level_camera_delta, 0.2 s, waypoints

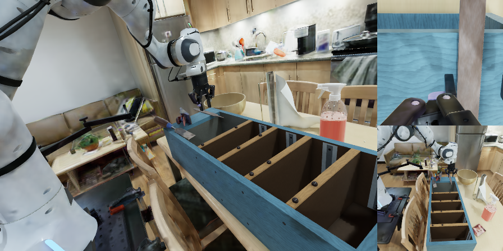R 15 283 857, 0 100 1, 87 -1 49, 43. Camera 483, -9 39 92, 97 24 0

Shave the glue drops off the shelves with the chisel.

R482446488499497500501
